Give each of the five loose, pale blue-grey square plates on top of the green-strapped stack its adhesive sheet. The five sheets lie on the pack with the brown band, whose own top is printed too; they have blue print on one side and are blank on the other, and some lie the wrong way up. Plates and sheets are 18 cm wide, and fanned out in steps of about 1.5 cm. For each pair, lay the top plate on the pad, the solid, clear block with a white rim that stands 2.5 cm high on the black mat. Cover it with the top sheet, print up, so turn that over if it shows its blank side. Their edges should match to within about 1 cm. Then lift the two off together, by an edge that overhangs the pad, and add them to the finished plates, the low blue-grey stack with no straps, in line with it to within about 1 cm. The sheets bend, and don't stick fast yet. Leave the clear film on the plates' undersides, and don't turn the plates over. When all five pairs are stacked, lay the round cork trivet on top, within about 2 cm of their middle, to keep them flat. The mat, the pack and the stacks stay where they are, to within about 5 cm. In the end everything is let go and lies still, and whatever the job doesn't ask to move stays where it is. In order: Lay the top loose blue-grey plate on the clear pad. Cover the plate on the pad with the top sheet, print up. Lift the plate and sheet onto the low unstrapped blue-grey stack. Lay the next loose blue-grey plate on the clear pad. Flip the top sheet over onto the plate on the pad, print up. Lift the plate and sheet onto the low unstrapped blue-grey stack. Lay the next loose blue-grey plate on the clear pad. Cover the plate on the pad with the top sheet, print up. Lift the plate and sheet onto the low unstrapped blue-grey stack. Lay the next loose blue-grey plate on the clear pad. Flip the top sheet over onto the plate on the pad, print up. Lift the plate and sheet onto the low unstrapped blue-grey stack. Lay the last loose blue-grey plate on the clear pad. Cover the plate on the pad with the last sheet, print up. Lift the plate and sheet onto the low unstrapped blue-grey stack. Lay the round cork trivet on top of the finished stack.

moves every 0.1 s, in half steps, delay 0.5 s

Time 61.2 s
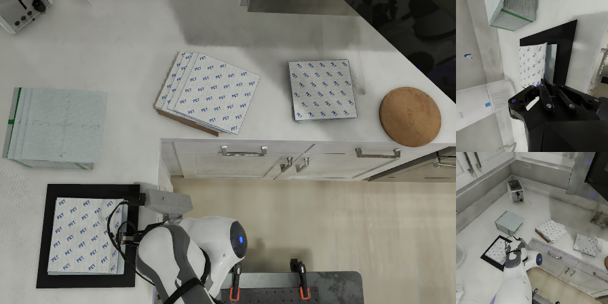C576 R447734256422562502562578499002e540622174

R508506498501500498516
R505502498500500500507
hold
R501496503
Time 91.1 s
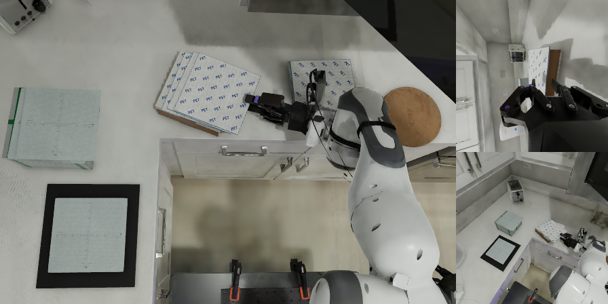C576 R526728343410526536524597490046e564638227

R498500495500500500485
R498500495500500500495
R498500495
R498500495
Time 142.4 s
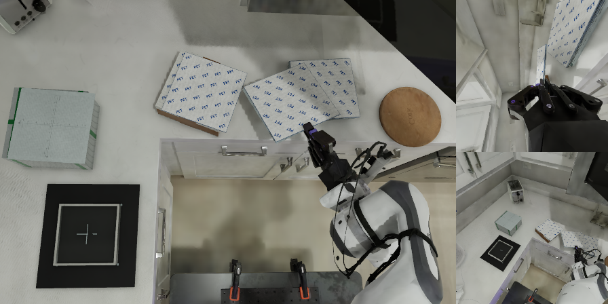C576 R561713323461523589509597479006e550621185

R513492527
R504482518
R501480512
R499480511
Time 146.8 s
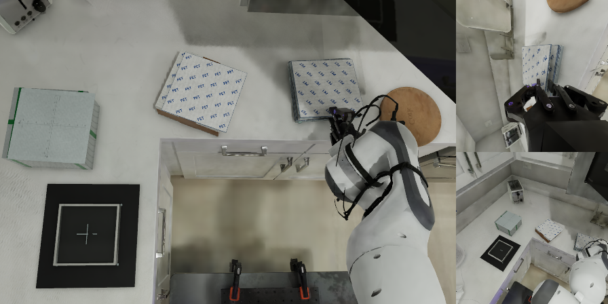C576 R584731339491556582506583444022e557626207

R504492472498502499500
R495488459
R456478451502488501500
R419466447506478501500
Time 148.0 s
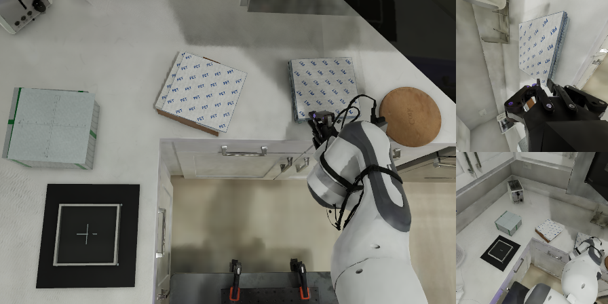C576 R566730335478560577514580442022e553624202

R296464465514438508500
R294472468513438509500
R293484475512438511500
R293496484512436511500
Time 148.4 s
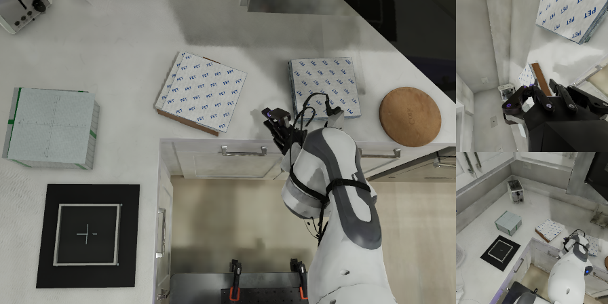C576 R538723332456553572525585453034e549622195

R292508490511436513500
R291516496510436515500
R292520501508438515500
R293522504507440517500
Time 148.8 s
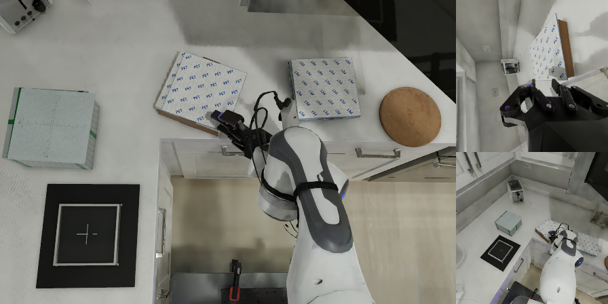C576 R502716326430544556533590471046e546622195

R309520508505448516500
R323518511504456518500
R353514516503470515500
R379510519504482514500
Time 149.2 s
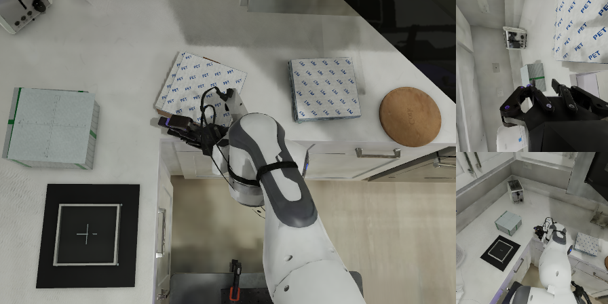C576 R474715322414538536534593484046e545624203

R413506519504490509500
R436500518503494506500
R461496518
R480496516
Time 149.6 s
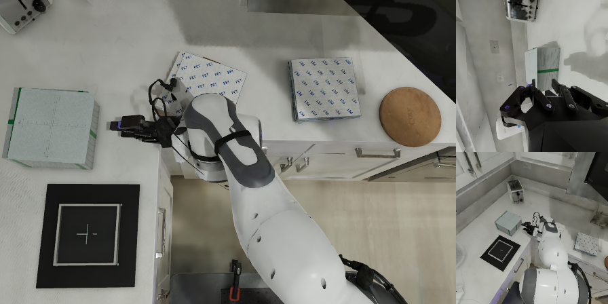C576 R442718320405530510529596495046e541633222

R491496513
R494496511
R495496509
R496498507
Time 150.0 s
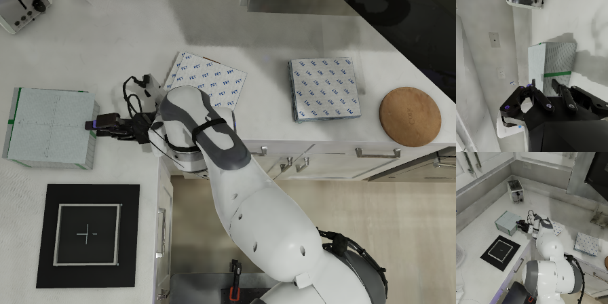C576 R429720321403525503524597497046e538639230

R495498504
R496500503
hold
hold
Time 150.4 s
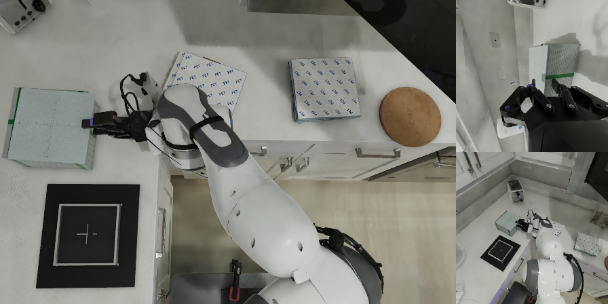C576 R427720322403524503524597497046e537640232

hold
hold
hold
hold
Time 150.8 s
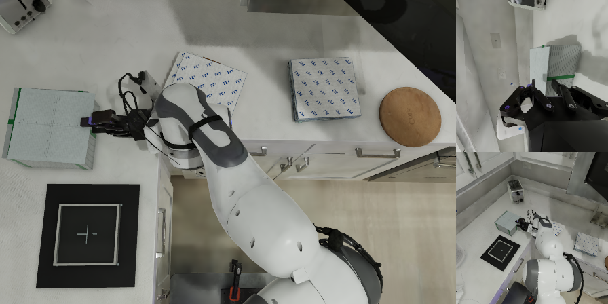C576 R427719322403524504524597498046e537640232

hold
R502500501500500500460
R502500501500500500460
R502500501500500500460
R502500501500500500467
R502500501500500500476
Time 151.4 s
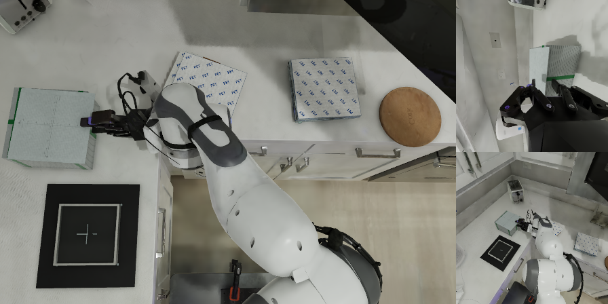C576 R427719322403524504524597498046e537640232

R502500501500500500485
R500500500500500500495
R501500498500500500495
R501500498500500500495
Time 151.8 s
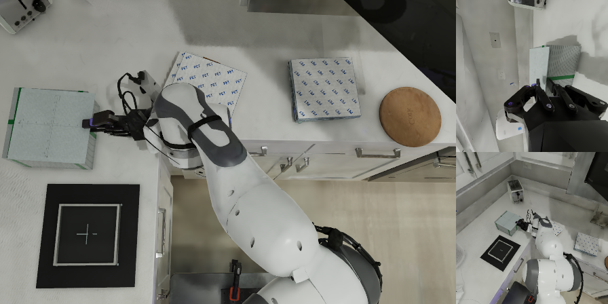C576 R427719322403524504524597498019e537640232

hold
hold
hold
hold
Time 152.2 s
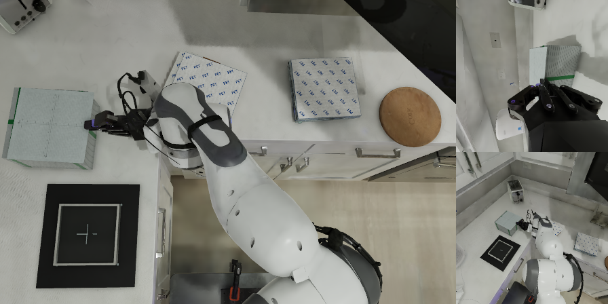C576 R427719323403524504524597498005e537640232

R501482498500500504495
R502464496501500512495
R506442481500500516495
R510420465500500521495
R527418424501500519496
R542424384501498512496
R561442342
R573454314500498500497
R582470299500500496497
R586482294501502494497
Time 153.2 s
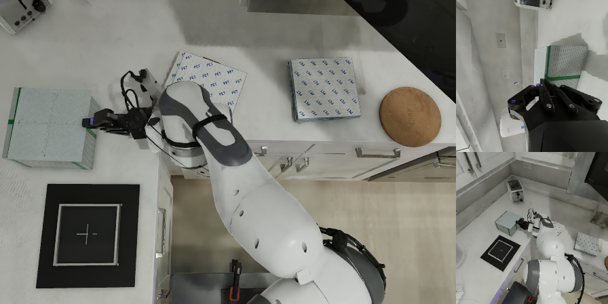C576 R427714322402519504519598499004e539639230

R586508303501502494497
R583530313501502494497
R577560337
R568580357501504498497
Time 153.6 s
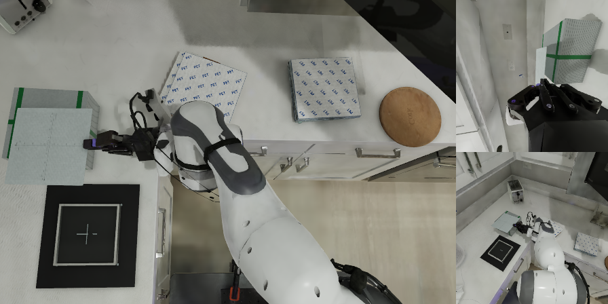C576 R431707308401515501515599499003e541631219

R552580387
R539574407
R521540441
R507512465
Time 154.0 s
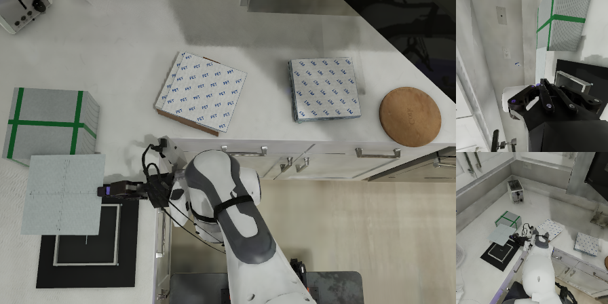C576 R442711278402520499520598499003e541623194

R499490486502502505497
R495482493502502505497
R494480494502502505497
R494480494502502505497
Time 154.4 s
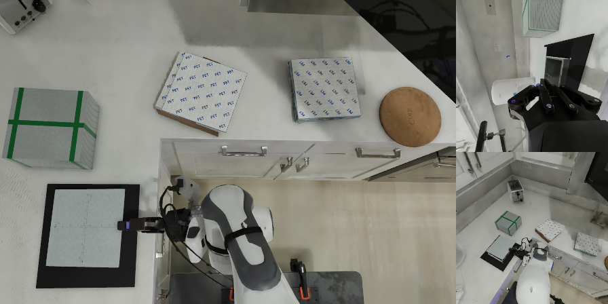C576 R450725262403523500523597499003e540622186

R495482493
R498488495
R503494495
R504498497
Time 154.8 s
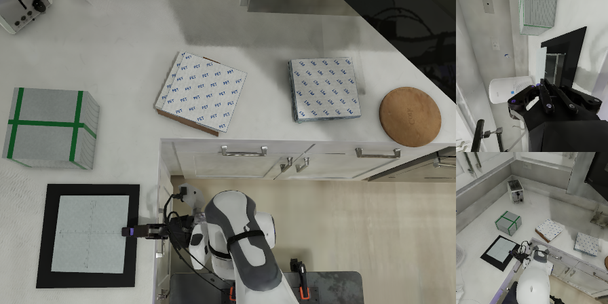C576 R451728259403523500523597499003e540622186

R504500500
hold
hold
hold
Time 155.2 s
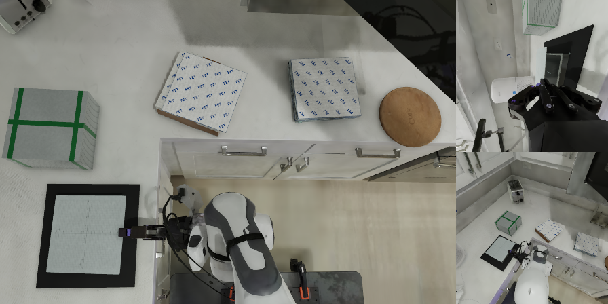C576 R450726259402521500521598500003e540622184

hold
hold
R495512502498498499497
R490524501499496497497
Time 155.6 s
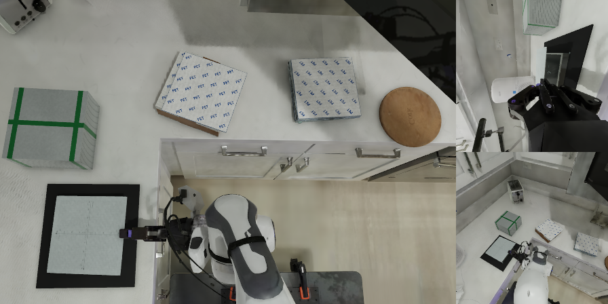C576 R450725259402521501521598500003e540622183

R485540503499496493497
R481554506499496488497
R481560510501496482497
R480558512500496479497
R483554511502496471517
R485552510502496462517
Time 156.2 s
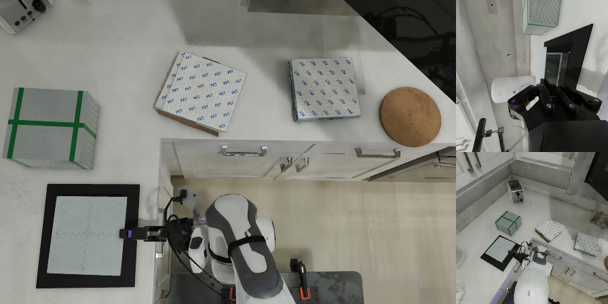C576 R450725258402521501521598499003e540622183

R490552506501496455515
R490544506498496453506
R492528507498498465500
R493514510498500478500
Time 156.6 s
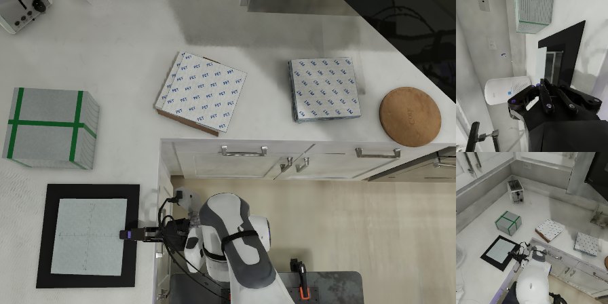C576 R449731258403525500525597499003e540622188

R497506510499502488500
R501504510499502490500
R509504509499500493500
R518504510499500493500
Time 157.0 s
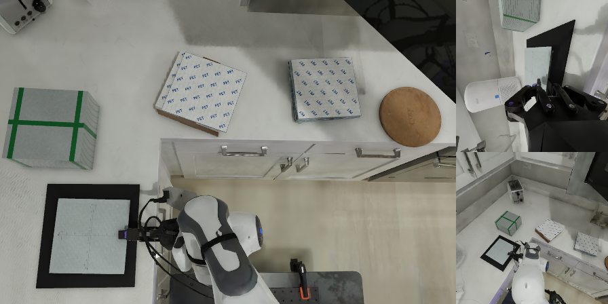C576 R448739258410543499543590501020e539622188

R529498509499500493500
R543494514
R563482527499504497500
R574470535500506500500
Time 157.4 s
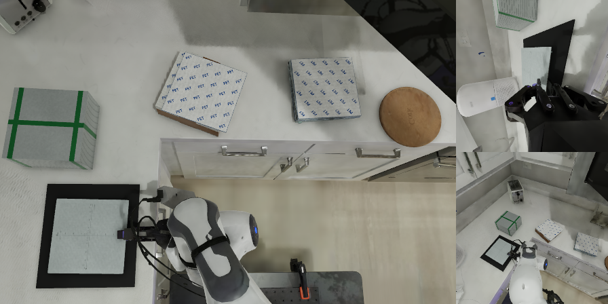C576 R448740258412547499547588501020e539622187

R589454557498510504500
R601442578497512505500
R613438598498514508500
R618438614498514508500
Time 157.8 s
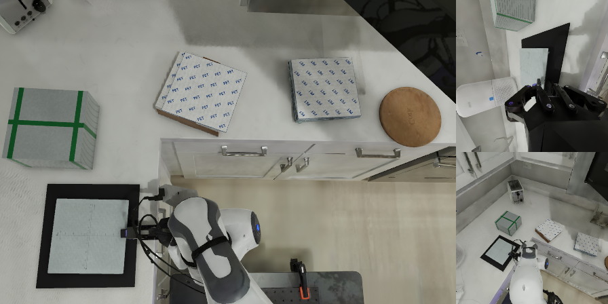C576 R450740259413550498550587501020e539622186

R620442626497514510526
R619448633497514510526
R617454636497514510522
R617460641496514512513
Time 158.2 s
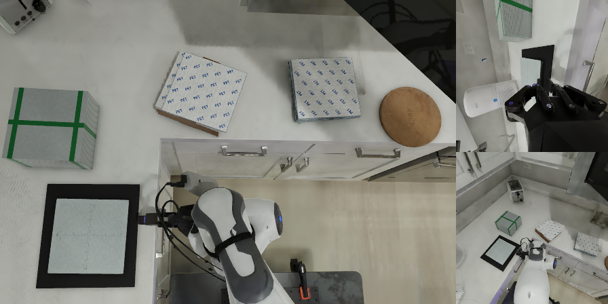C576 R463735268413549503549587499020e541621183

R616464642496514512505
R617468645496514512500
R619482646496512512500
R619494646496512512500
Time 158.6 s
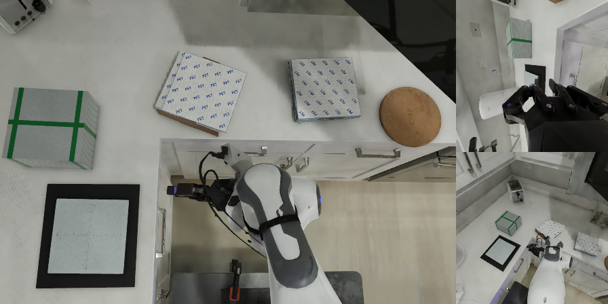C576 R479726284412546511546589497032e544621184

R618522643496512512500
R616544642496512512500
R600562634496510512500
R587570629499508511500
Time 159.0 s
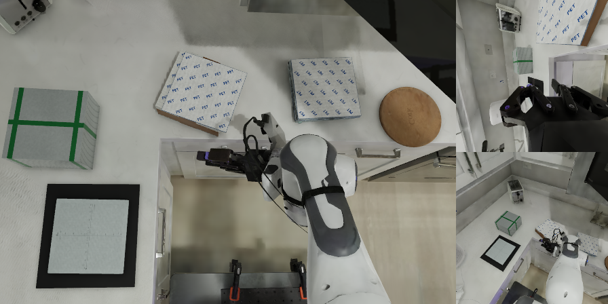C576 R499718305411542521541591493046e549622194

R549566611501504512500
R518554596503502511500
R487538575505498512500
R466524559506498510500
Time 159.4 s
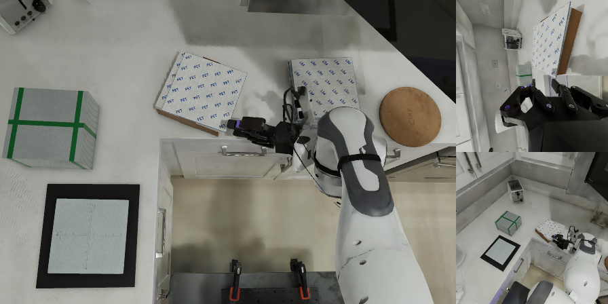C576 R516718325412538529537592489046e555626208

R460512544505498507500
R463508535506498506500
R479506527
R492508523
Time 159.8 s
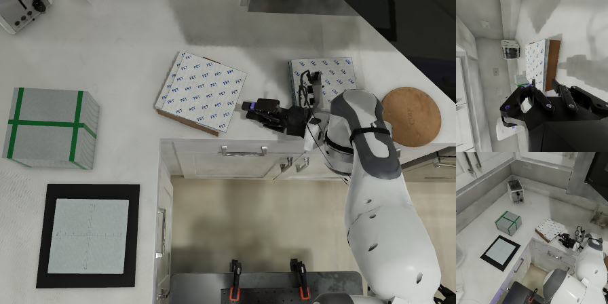C576 R524727338412536532533593486046e561633222

R503510520
R506512519
R505512516
R503510511
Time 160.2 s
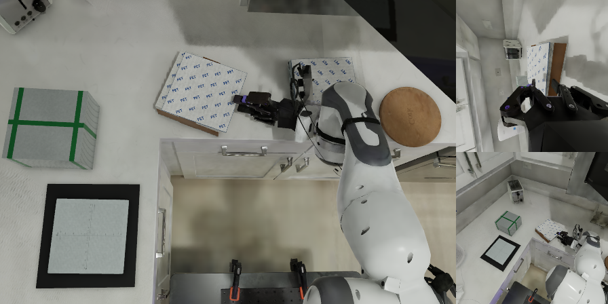C576 R518728343410532531530595488046e561637227

R502504505
hold
hold
R501496498
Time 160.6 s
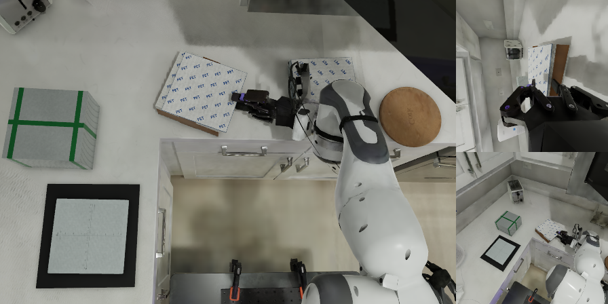C576 R517728344410531531529595489046e561637228

R502496496
R502498496
R502498496
R500498496
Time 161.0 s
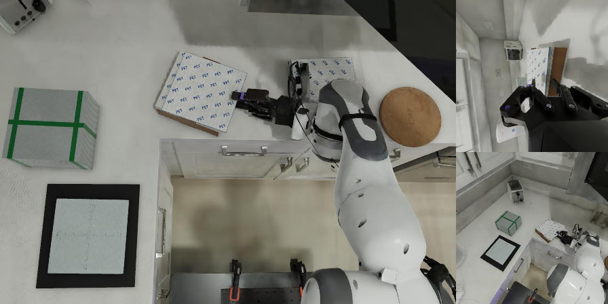C576 R518730346410531532529595490046e561638229

R500498496
R497498496
R500498496
R500500496
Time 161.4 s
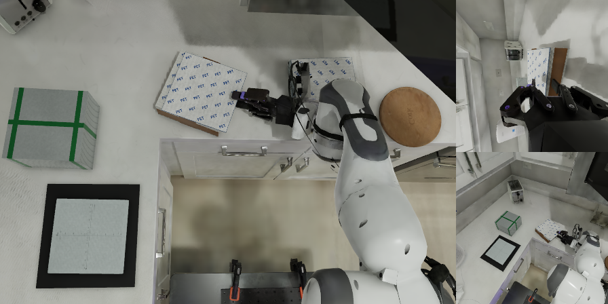C576 R518729346410531532529595490046e562638229

R500500496
R500500496
R500500496
R500500496
R500500496
R500500496
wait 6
R502500501498500499460
R500500500498500499460
R500500500498500499460
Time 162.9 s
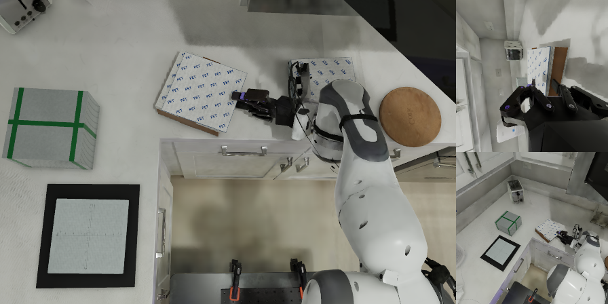C576 R518729345410531532529595490046e562638229

R500500500498500499467
R500502500498500499477
R500502500498500499486
R500502500498500499495
hold
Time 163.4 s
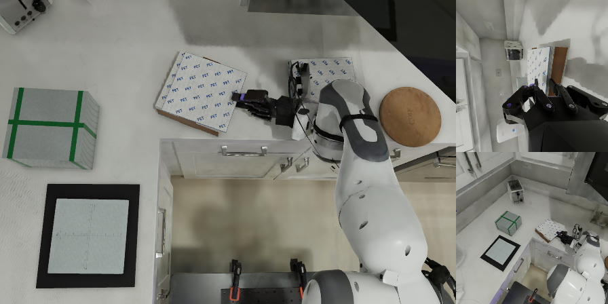C576 R518729345410531532529595490033e562638229

hold
hold
hold
hold
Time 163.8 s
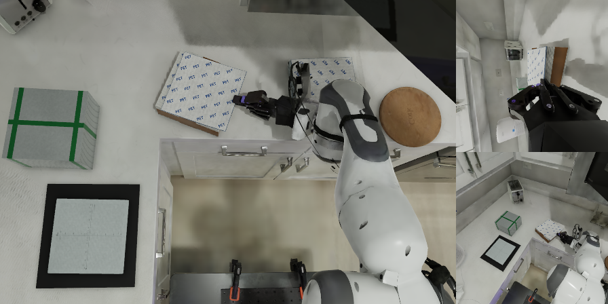C576 R518729345411531532529595489003e562638229

hold
hold
R499482502502500508497
R499464502506500515497
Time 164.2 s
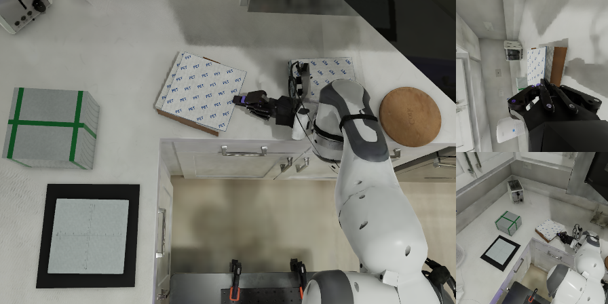C576 R518729345411531532529595489003e562638229

R495436497509500525497
R492410493512500536497
R480400473514496537497
R468400453515494535497
R440414418513488527497
R418424390510484519498
R401434364509480512498
R392440351510478507498
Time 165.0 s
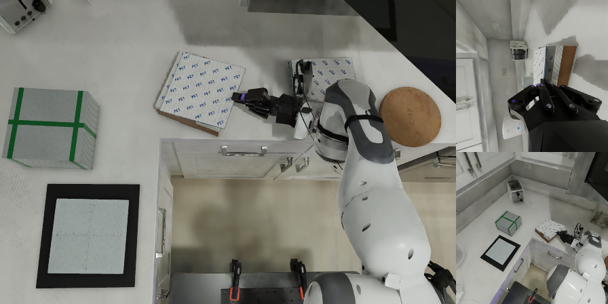C576 R517722345408523532521597491003e562637227

R390444343509478505498
R389446340507478504498
R388450337507478504498
R387450339507478504498
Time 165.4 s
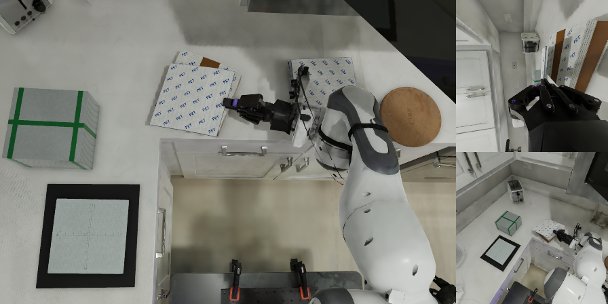C576 R510713337404512527511599493002e561634223

R388456342507482504498
R390460343507486504498
R392472346507492504498
R396484348507496504498
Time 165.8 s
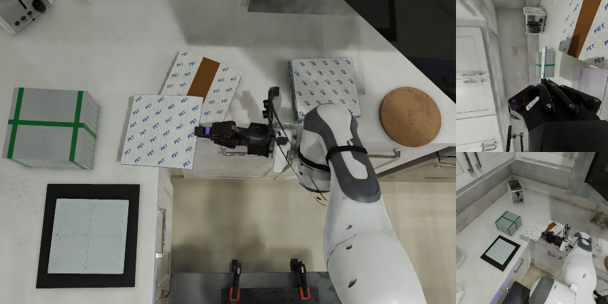C576 R491706313401511512510599495002e554627209

R406520363505500503498
R415552379506504501498
R431588401508506502498
R441610420508506502498
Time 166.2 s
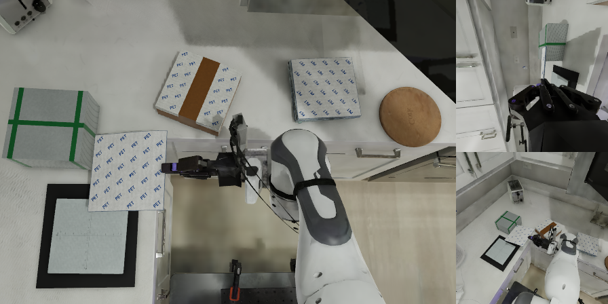C576 R473701290401511501511599497002e547622194

R455608444507504504498
R461598463506504506498
R470562488506504506498
R477532506505504507498
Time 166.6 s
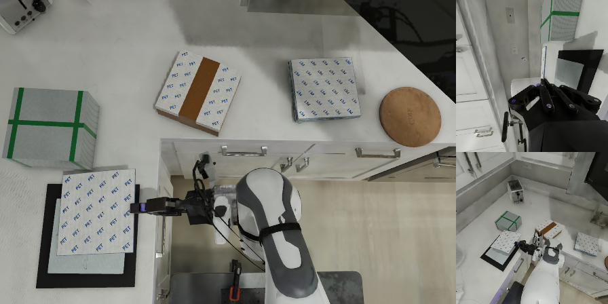C576 R458705269401512498512599497002e542621181

R481510515506504506498
R484496517506504506498
R484492517506502506498
R484490517506502506498
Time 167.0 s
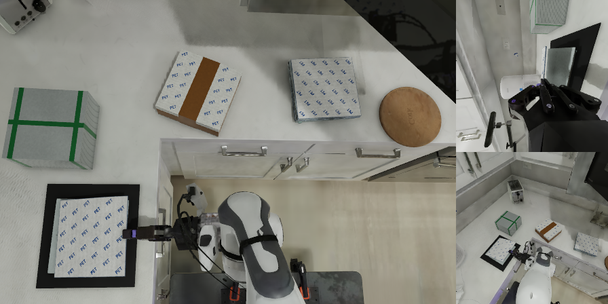C576 R453720258401513498513599498002e541621182

R485492515504502505498
R488496509
R493500505
R496502503
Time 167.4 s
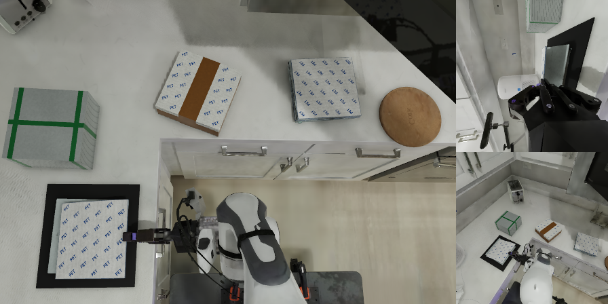C576 R452725257401512499513599497002e541622187

hold
hold
hold
hold
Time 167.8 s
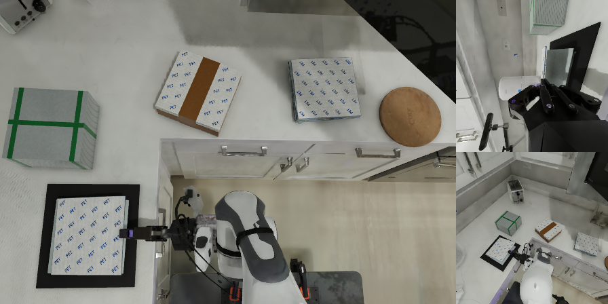C576 R450723259401511500511599499002e541622188

hold
R499512497501502494498
R497524496501502489498
R495538493501502478498
